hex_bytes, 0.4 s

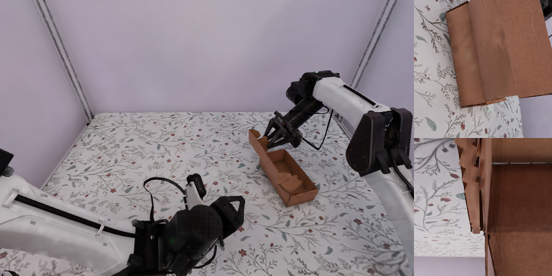R 193 473 540, -68 71 -18, 26 1 -96, 33. L 58 439 285, 61 30 73, 49 -87 -5, 39. Camera 578, -1 64 77, 100 2 0

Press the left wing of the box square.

80D83B81A7D580582AFFF80080080080080080097E
